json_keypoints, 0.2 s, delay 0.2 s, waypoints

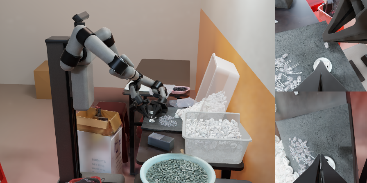R 372 -60 57, 56 -30 -77, -76 18 -62, 1. L 403 -20 39, -39 -76 -52, -90 43 6, 0. Camera 471 -1757 830, -9 94 -34, 100 9 0
{"right": {"points": [305.0, -23.9, 149.7, 379.9, -62.0, 63.3, 363.6, -58.2, 50.1]}, "left": {"points": [450.5, 70.9, 101.9, 394.3, -15.6, 39.8, 412.3, -24.2, 38.7]}}

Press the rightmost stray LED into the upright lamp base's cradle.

{"right": {"points": [301.4, -16.7, 144.4, 376.7, -55.3, 58.7, 361.3, -52.4, 46.2]}, "left": {"points": [450.2, 67.9, 104.0, 394.3, -18.5, 41.4, 412.3, -27.1, 40.4]}}
